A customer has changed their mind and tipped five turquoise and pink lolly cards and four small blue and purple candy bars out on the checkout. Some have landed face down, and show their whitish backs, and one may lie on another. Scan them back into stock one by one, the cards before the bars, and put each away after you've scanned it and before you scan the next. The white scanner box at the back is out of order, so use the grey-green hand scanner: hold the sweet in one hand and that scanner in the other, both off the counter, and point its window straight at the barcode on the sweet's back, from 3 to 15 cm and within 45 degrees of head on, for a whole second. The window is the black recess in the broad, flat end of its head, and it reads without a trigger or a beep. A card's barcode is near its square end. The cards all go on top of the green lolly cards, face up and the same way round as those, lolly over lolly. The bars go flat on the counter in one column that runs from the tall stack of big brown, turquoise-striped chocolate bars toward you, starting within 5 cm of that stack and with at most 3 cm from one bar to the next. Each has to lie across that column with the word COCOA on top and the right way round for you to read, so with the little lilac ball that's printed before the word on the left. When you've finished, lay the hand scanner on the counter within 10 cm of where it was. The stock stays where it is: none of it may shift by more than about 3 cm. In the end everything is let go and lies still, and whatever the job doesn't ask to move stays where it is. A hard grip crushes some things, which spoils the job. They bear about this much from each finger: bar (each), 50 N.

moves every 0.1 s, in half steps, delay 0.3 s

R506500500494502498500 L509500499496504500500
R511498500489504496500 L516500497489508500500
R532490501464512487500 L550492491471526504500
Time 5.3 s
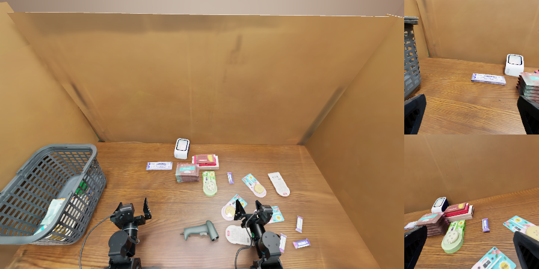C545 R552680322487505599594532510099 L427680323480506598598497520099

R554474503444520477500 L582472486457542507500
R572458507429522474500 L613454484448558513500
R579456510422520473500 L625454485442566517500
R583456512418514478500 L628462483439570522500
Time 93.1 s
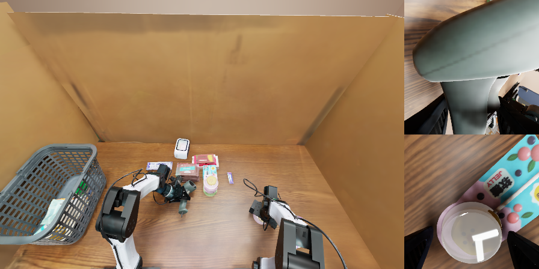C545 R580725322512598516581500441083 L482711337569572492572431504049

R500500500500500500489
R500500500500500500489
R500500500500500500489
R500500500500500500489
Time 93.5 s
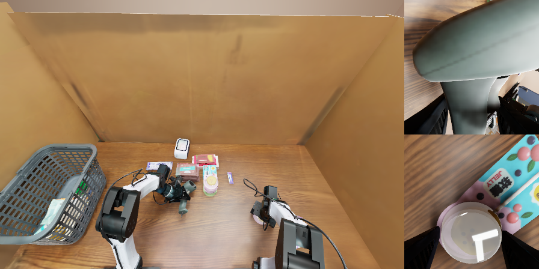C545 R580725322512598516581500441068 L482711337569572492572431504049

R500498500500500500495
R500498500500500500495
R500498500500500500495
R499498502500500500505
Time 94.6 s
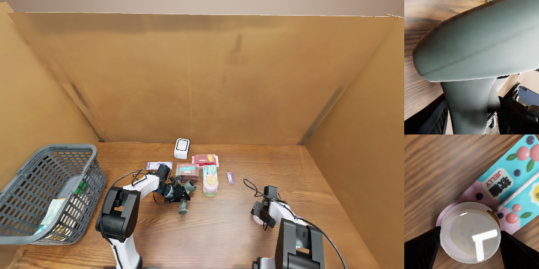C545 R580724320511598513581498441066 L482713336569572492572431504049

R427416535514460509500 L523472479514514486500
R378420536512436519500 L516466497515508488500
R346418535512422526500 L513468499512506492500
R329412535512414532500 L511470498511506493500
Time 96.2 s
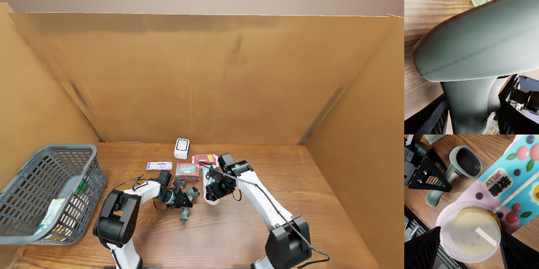C545 R514683329461592500579534551066 L486712329574566488566425493049

R477480500503494510500
R477480500503494510500
R481484499502496507500
R488490498500496504500
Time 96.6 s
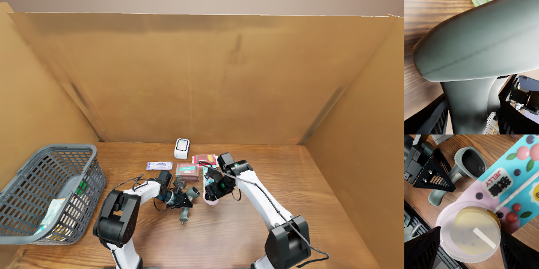C545 R513682329459591500578535553066 L486712329574566488566425493049

R494496498
hold
hold
hold
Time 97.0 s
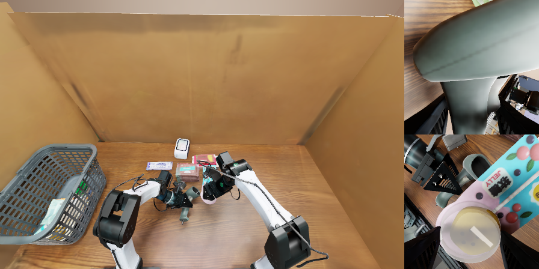C545 R510680329456590500575537555066 L486712329574566488566425493049

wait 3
R502504511503498497500
R505508521507496494500
R512526564516488480500
R522540606527480467500
R534554634532474454500
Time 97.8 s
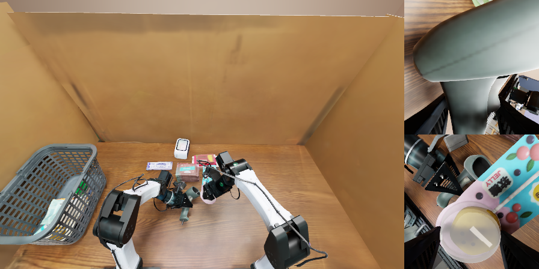C545 R510680330456590499574537556066 L486712329574566488566425493049

R543558644537470447500
R541546613529476455500
R539534579523482466500
R531528543515492478500
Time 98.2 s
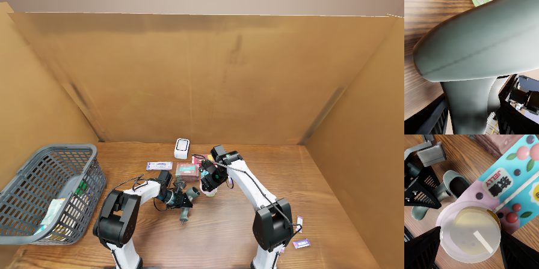C545 R510688348471596506571517568066 L486712329574566488566425493049

R524530526512496485500
R520534516506500489500
R522544504501502492500
R523540496497504490500
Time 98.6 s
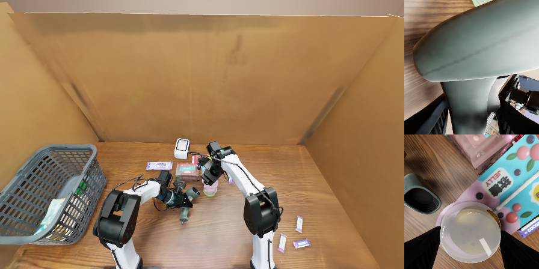C545 R512692358481597513566503575066 L486712329574566488566425493049

R522532493496504492500
R520524497496504492500
R520522497496504492500
R520520497496504492500
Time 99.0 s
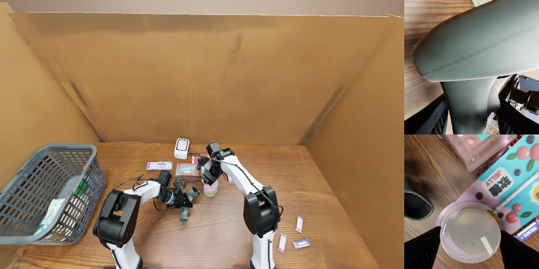C545 R512695358481597515566501576066 L486712329574566488566425493049

R520520497496504492500
R517520495498502495500
R513514499
R510506502
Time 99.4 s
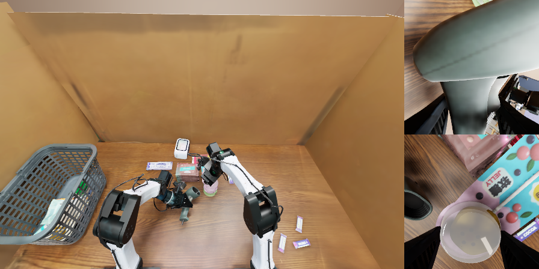C545 R513696358482597514566501575066 L486712329574566488566425493049

R508500503
R504500501
R502498501
hold
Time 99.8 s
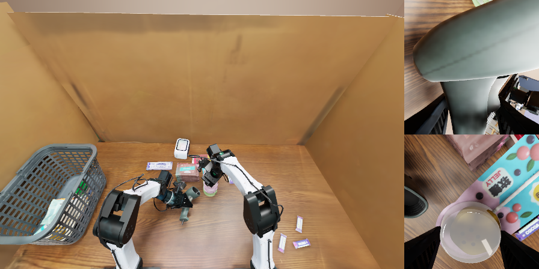C545 R514698358484598514566500575066 L486712329574566488566425493049

hold
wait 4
R500498500500500500522
R500498500500500500522
R497498501500500500512
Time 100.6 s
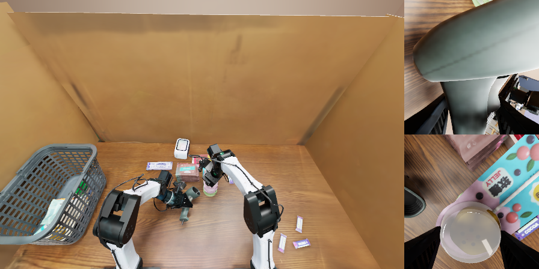C545 R515698358484598514566500575066 L486712329574566488566425493049

R499498502
hold
hold
R496476505504500501500
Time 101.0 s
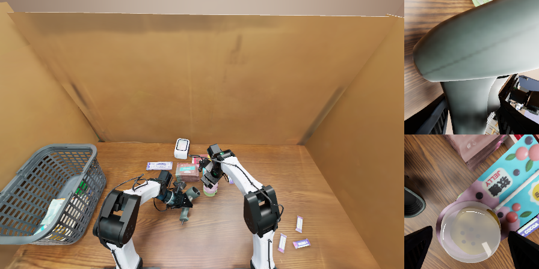C545 R515698358484598514566500575087 L486712329574566488566425493049

R496452511506500502500
R498426510509504503500
R501410509511506504500
R539436482508526503495
R570452466509546505495
R612488435501570503489
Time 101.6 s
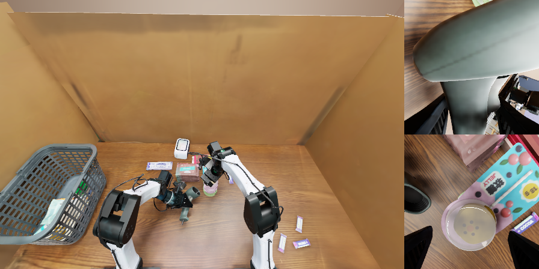C545 R515691357485598513566501575087 L486712329574566488566425493049

R636518416493586502489
R646540405487596501489
R647546403485600501489
R644544404487600501489
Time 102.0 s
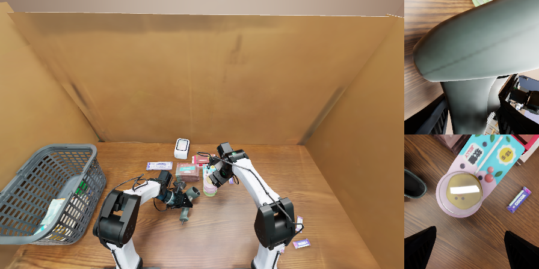C545 R530688349488598518584501554074 L486712329574566488566425493049

R642542405487600501489
R642540405489600500489
R641540407489598500493
R641538407491596501500
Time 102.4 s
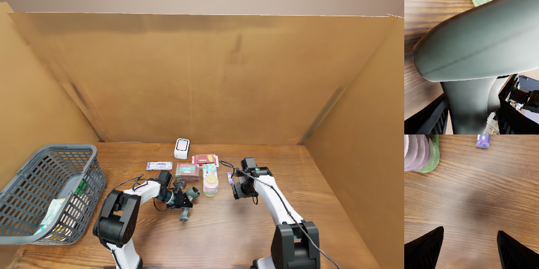C545 R556697332496599512600504503057 L486712329574566488566425493049

R639536407491594501500
R637534406491592501500
R637534406494590500500
R637534406491588501500
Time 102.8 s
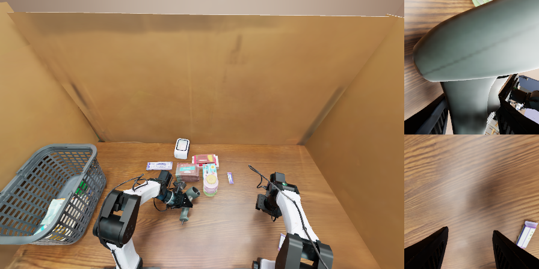C545 R582703317499600506586504450051 L486712329574566488566425493049

R632542402488588504500
R619540416490580505500
R612526433494570500500
R580516463497548497500
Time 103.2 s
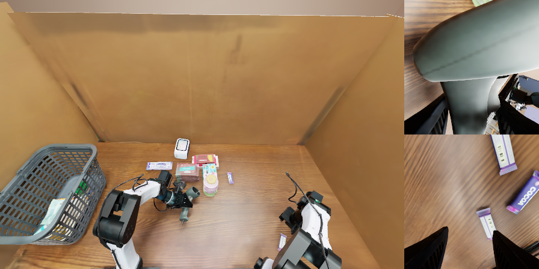C545 R606709301500600502549502413051 L486712329574566488566425493049

R549518482497528497500
R525520496499514497500
R517524500500508496500
R511516500499506497500
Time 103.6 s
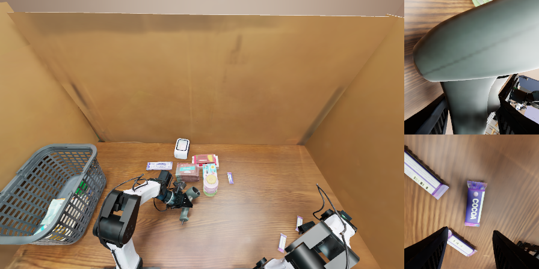C545 R619714292498600499522500402051 L486712329574566488566425493049

R500512496
R496512494497504503500
R496510494
R496510494
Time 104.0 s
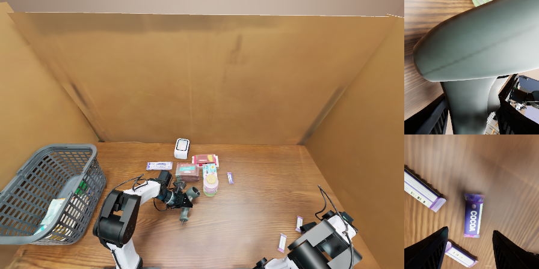C545 R622716292500600500520500402051 L486712329574566488566425493049

R496508494
R496508494
R498506495
R497504497
hold
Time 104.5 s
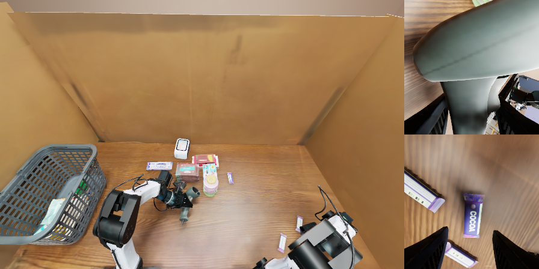C545 R622717292499600500519500402051 L486712329574566488566425493049

hold
hold
hold
R499508502500502500500
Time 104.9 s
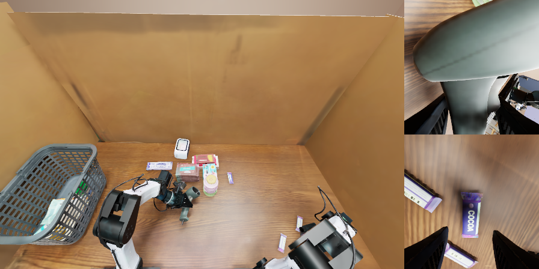C545 R621717291499600499518499402051 L486712329574566488566425493049

R499516502500504500500
R497534501
R494550500499506502500
R492546499
R492536499
R497518501
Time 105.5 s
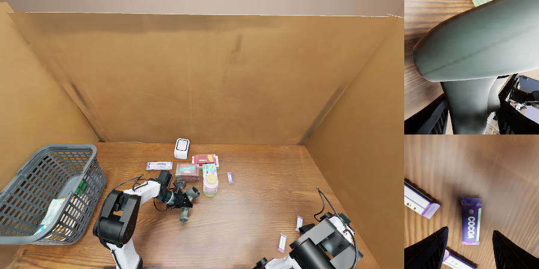C545 R622722292501600500516500401051 L486712329574566488566425493049

R497508503
R497504503
R497502503
R497502503500498500495
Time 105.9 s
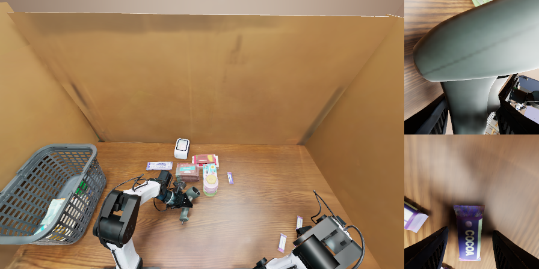C545 R621727291499600499514499401051 L486712329574566488566425493049

R497502503500498500495
R497502503500498500490
R497502503499498502490
R496502500499498502490
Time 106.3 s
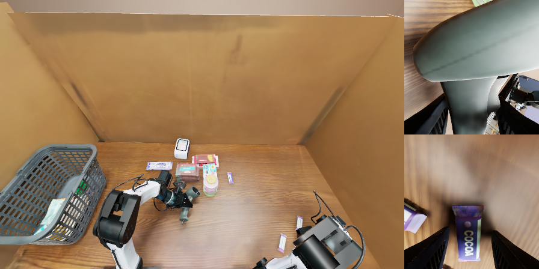C545 R622727291500600499514499401047 L486712329574566488566425493049

R496502500499500502490
R496502500499500502490
R496502500499500502490
R497502501499500502490
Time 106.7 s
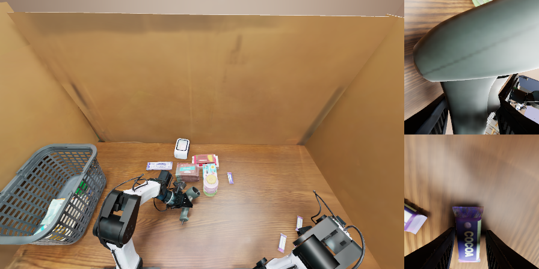C545 R622727291500600499514499401031 L486712329574566488566425493049

R497502501499498502490
R497502501499498502495
R497502501499500502495
R497502501499500502495
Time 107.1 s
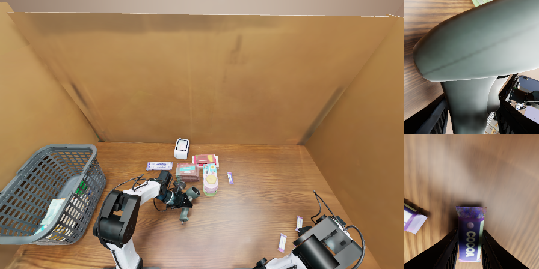C545 R622727291500600499514499401025 L486712329574566488566425493049

R497502501499500502505
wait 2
R509474505503500497500 L503496491506502502500
R517448511505498491500 L507490481509506503500
R516422514507496488500 L518496434519518507500
R523398524512492479500 L528508391526530510500
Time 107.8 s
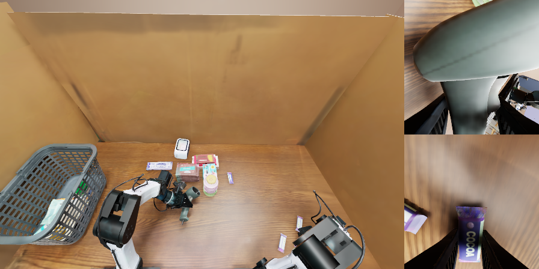C545 R621727291500600499514499401025 L486712329574566488566425493049

R489398536520468473500 L530524362525534513500
R448412543525444473500 L525536362524534515500
R385434540526418482500 L512536404516524514500
R344454536524402492500 L502532443506512513500
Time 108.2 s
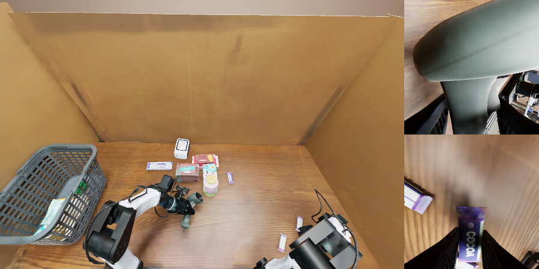C545 R619717292502600500517500402025 L491710314571570488566429474049

R329462537524392498500 L495522479503502510500
R330464539525390501500 L493518491502500507500
R330464537526390505500 L494514493
R329464537527392508500 L496514494
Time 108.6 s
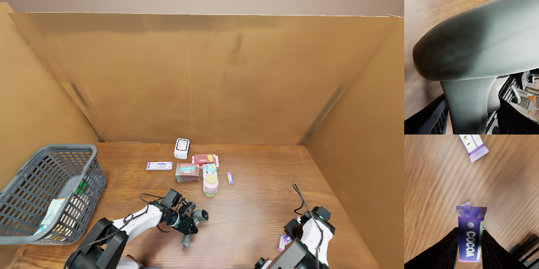C545 R595710296504599511560506421025 L493713302566574485565434462049

R330458537528392510500 L496514492
R330454537527396512500 L496512492
R329448535529398515500 L496510494
R330438539532400516500 L497506497
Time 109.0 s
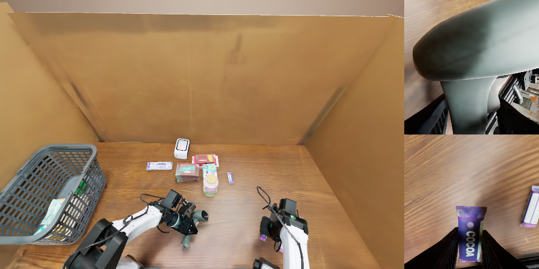C545 R566705301491598519595514473025 L493713302565574486566435461049

R337428548534406519500 L499504497
R343428544531410520500 L499504497
R383442533525432518500
R419450523520452516500
